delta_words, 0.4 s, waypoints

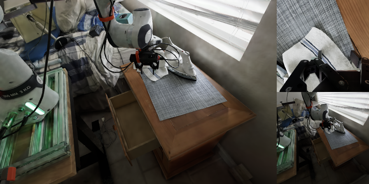R -9 529 631, 0 100 0, -98 0 22, 67. Camera 815, -9 74 67, 99 12 0

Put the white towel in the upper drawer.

R left 2 up 2 tipaway 0 close 59
